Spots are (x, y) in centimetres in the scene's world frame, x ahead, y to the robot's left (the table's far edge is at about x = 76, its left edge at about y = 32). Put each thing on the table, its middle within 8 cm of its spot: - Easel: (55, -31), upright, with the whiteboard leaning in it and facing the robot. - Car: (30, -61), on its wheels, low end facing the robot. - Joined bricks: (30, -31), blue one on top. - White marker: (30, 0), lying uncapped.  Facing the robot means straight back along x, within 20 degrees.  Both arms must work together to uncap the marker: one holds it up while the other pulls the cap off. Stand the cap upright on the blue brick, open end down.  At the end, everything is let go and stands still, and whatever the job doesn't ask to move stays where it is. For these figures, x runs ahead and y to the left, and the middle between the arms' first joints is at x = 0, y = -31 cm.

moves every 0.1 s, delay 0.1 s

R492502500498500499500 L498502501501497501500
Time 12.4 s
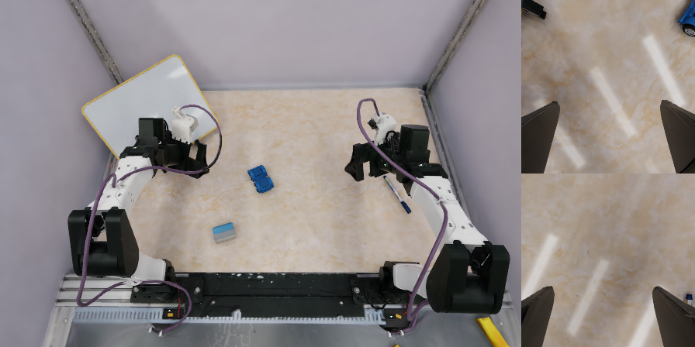C560 R564704376458560568590516541095 L443711381543573554586485452094

R484505501497500497500 L495503502501493501500
R472508501494499495500 L491506504502487502494
R464509502492499495500 L488504509505483502494
R462508505492501494500 L486501514508479503491
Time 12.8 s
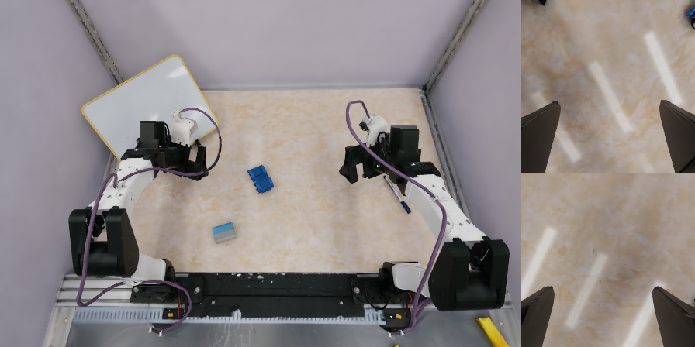C560 R557708375458566562589515544095 L441715379537576554590485460089

R462505507493503493500 L486497517511477504495
R462505507493504493500 L486494519512476504492
R463505507493504493500 L485494520513475504495
R463506507492505493500 L483494521513475504492
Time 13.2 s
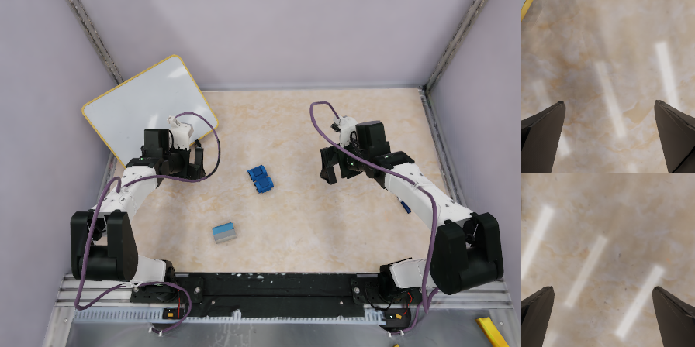C560 R546711376461573556588512545095 L438719380524576561596489475082

R463506506492505493500 L482494520513474504495
R462506505492505493500 L482493520513474504492
R462507504492504493500 L481493520513474504495
R462507504492504492500 L481494520513474504492
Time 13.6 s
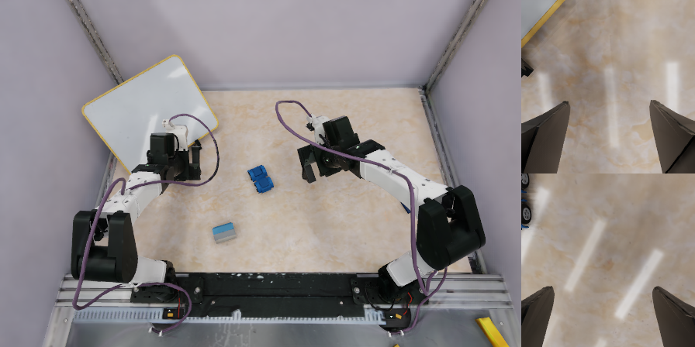C560 R531715377467582548589510545095 L433722382504573568600495498071

R462508503492504492500 L480496519512473504495
R462508502491504492500 L480499518511473504492
R462508500491503492500 L480501517510473504495
R463509500491503492500 L480502516510473504493
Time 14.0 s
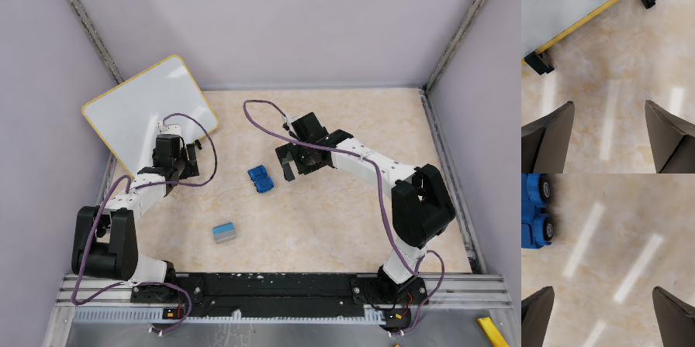C560 R518718379473588540589507544095 L429724385486569571598499520062

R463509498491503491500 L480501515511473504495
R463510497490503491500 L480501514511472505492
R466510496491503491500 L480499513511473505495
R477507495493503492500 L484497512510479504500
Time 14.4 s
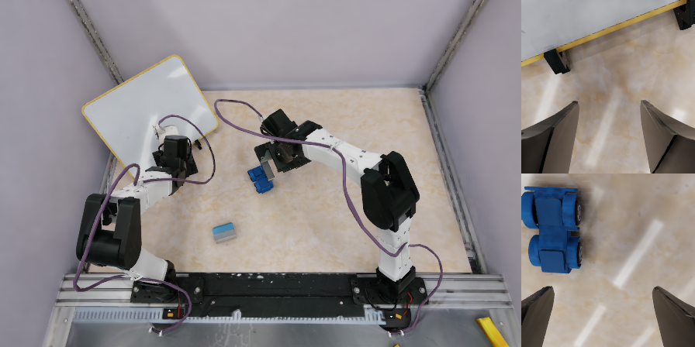C560 R505722380479592533589505545095 L425727387468566568591503541054

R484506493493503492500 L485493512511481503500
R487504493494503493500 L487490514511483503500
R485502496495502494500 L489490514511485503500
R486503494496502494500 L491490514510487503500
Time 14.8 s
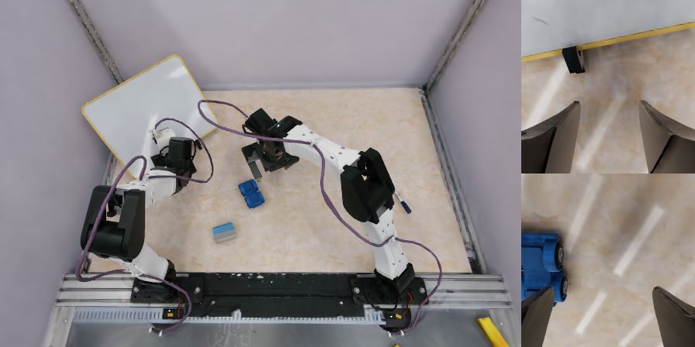C560 R499724381483595528590503543095 L421730387457564564585504553054

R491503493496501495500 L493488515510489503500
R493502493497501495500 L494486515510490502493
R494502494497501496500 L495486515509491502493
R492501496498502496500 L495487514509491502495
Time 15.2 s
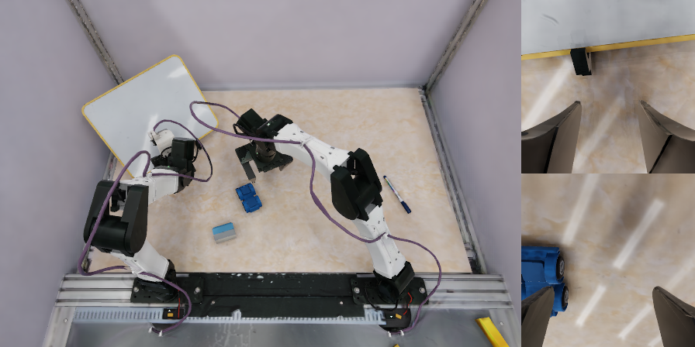C560 R496725380486596524590502544095 L420731388452562562581504559047

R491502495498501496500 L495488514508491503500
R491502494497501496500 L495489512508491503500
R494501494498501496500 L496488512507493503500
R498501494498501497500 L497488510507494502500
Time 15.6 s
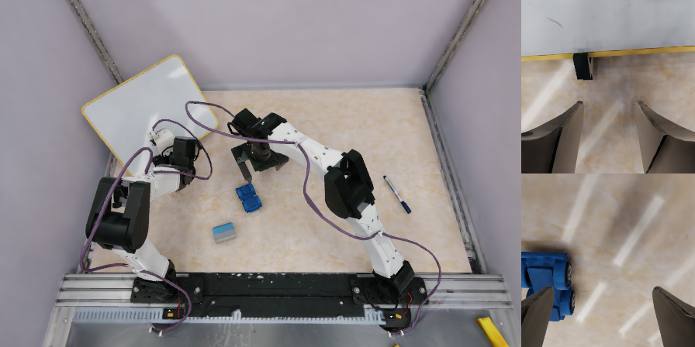C560 R492726380487597523590502544095 L419731389448560561578504563047

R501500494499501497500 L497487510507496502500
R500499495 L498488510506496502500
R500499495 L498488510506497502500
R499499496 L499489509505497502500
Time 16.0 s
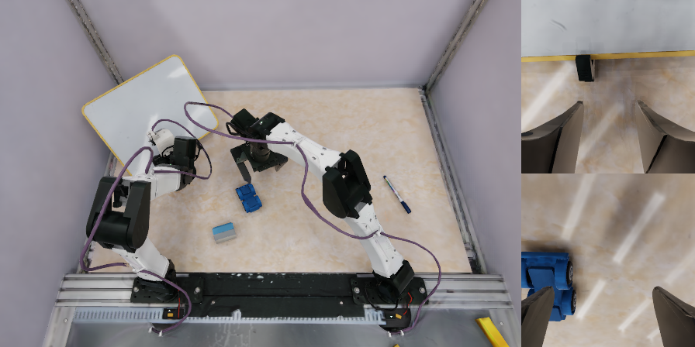C560 R493726380488597521590501544095 L418730390446559561577503564047

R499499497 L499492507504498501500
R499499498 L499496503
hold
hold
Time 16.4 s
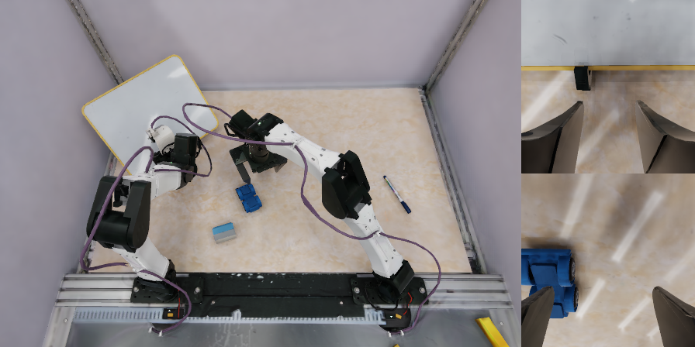C560 R492725379490597522590500543095 L418727392445556562575502566047

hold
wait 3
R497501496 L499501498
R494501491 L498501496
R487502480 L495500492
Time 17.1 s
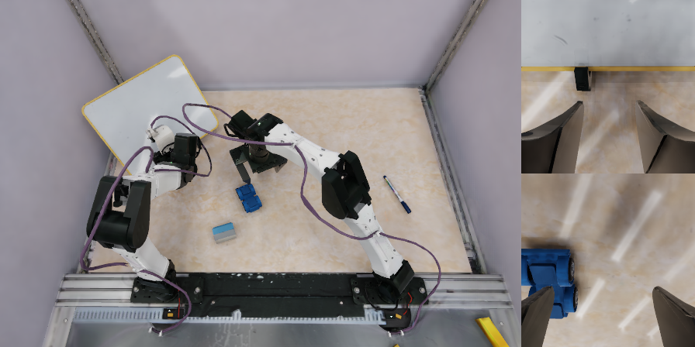C560 R492725379490597522590500543095 L418727392445556562575501566047

R482502471 L492500489
R480503465 L488501486
R479501465 L487500485500502500500
R481499473502502502500 L486500490
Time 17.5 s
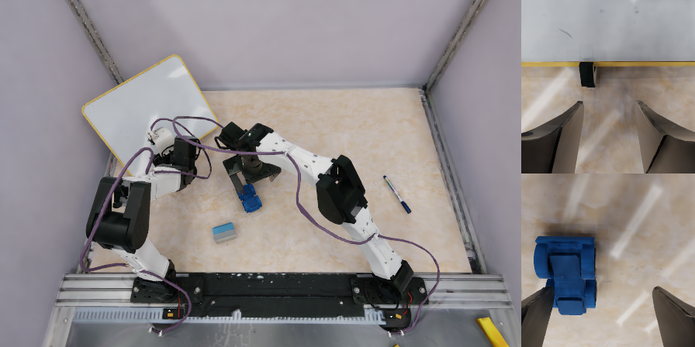C560 R487729368493598519589498545095 L416729389444556561575503566047

R484498479503502503500 L487501495501503499500
R489500490503503504500 L492503501500503498500
R494504496503502504500 L494505503500504498500
R496504502503502504500 L495507503500504498500
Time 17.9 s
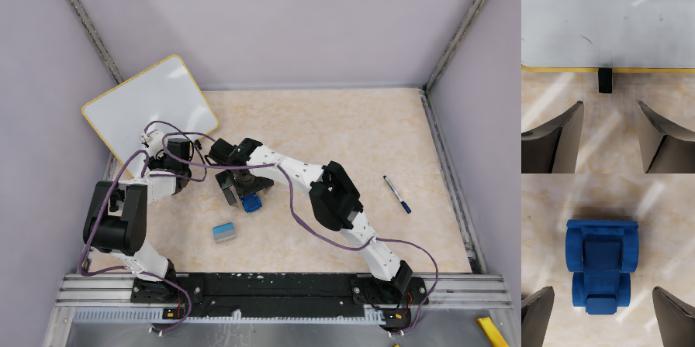C560 R483733362493598519590497544095 L413728389444555562574502567047

R496504505503502504500 L496510503499503499500
R495503506503501504500 L495513502498503499500
R496506506503501504500 L495515501497503499500
R499508504502501502500 L495513502498503499500
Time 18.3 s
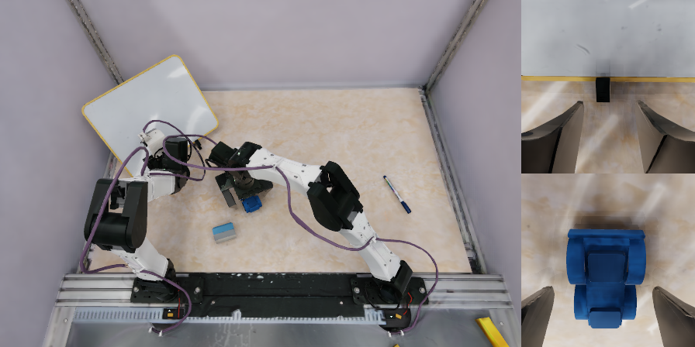C560 R482736363491598520590499543095 L412730390444554562575501566047

R500508503 L495512503498503499500
R500504504 L496511503498503499500
R500503504 L496510502498503499500
R501503502 L496508502499503498500
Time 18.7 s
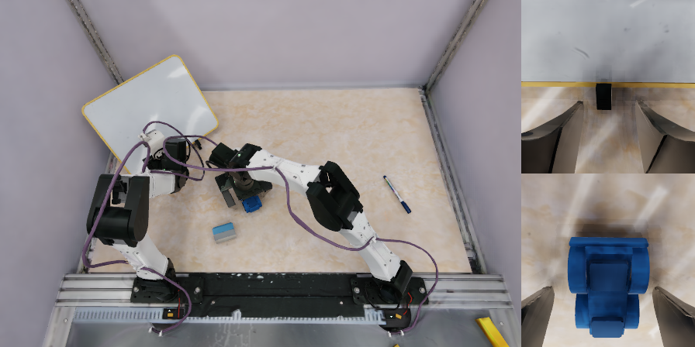C560 R481737363491597521590499543095 L410733391444555562575502566047

R502503502 L497506502499503498500
R502503502 L498505501499503498500
R502503502 L499504500499503499500
R503503501501500500460 L500504500499503499500
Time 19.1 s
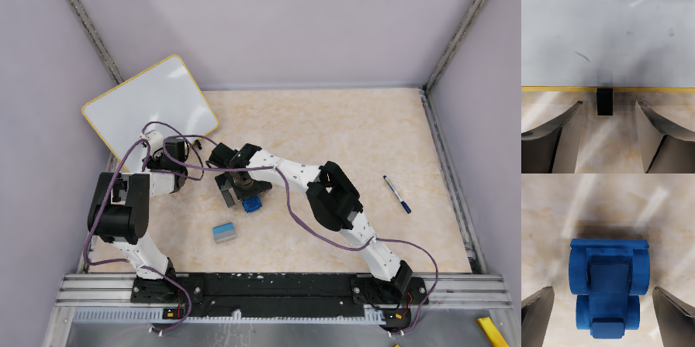C560 R481737363490597522590499543095 L410733392444555562575501566047

R503502501500500500460 L500504500499502499500
R502500501500500501460 L499504499498502499500
R504499501500500500460 L499504498498502499500
R503499500500500499460 L499503498
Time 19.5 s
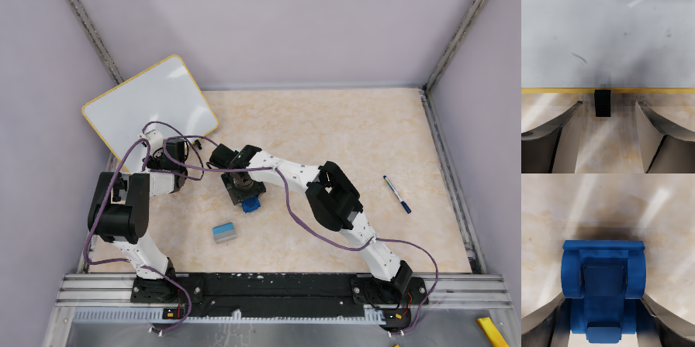C560 R481738363490597522590500543056 L410734392445555563576501565047

R503499500500499499460 L500502498
R502499499500499499460 L501502498
R503499500 L501502498499500500460
R502499500 L500501498500500500460
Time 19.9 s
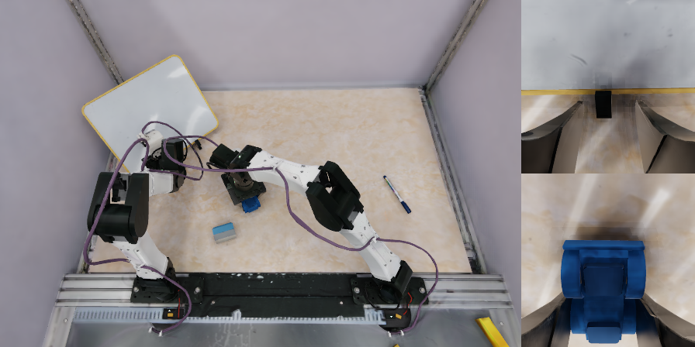C560 R481738363490597522590500543055 L410734392446556563577501564034

R502499500 L500501498500500500466
R502499499 L501501499500500500487
R502499499 L501500499499500500488
R502499499 L501500499499500500488
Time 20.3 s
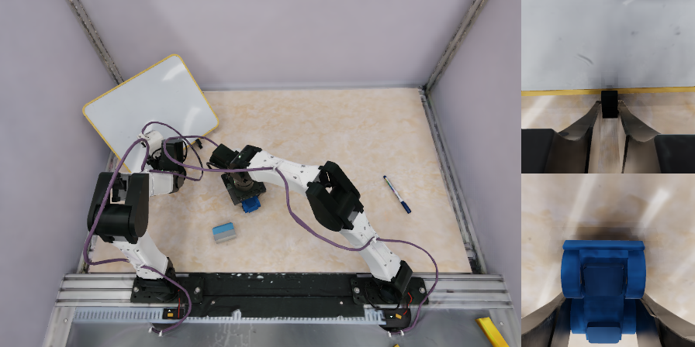C560 R481738363490597522590500543055 L410734392446556563576501564013

R502495500
R502491500
R502487500
R501483500
R499481501
R496478502
R493478504502501504490
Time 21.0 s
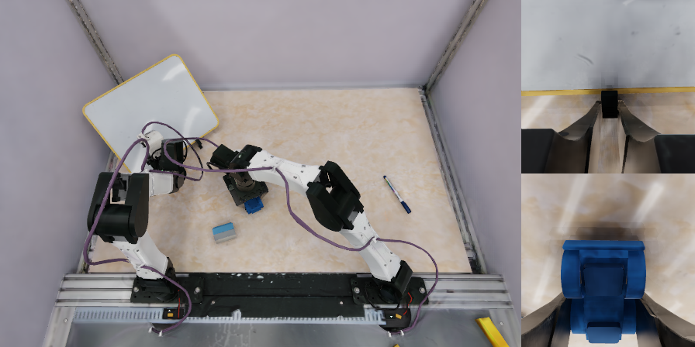C560 R484737362495598520590496544055 L410734392446556563576501565013

R490477506502501505490
R489476506502501506490
R488475506503501506490
R488478506503501506490
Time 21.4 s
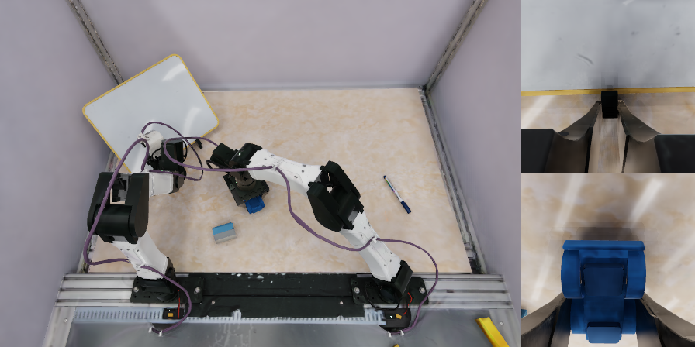C560 R484735362495598520590496544055 L410734392446556563576501565013

R489480505503501506490
R489481506503501506490
R488481507503501506490
R488481507503501507490
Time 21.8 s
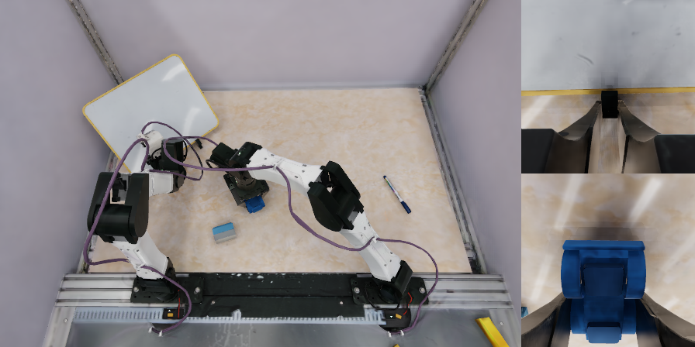C560 R485735361496598519590495544055 L410734392446556563576501565013

R488481507503501507490
R489484506503501506490
R490487504502501505490
R493489503501501504490
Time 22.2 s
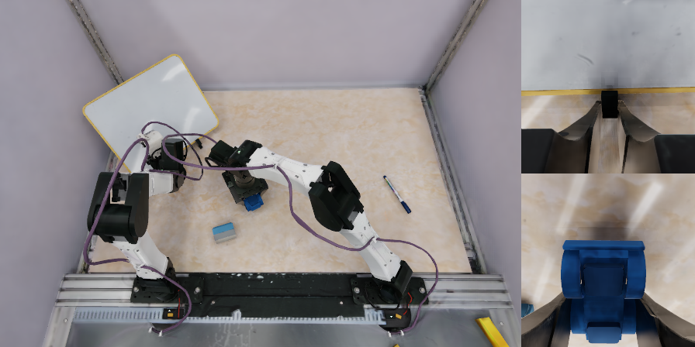C560 R483732363493597521590497544055 L410734392446556563576500565013

R496493501501500503490
R498497499
R499501498
R500504498
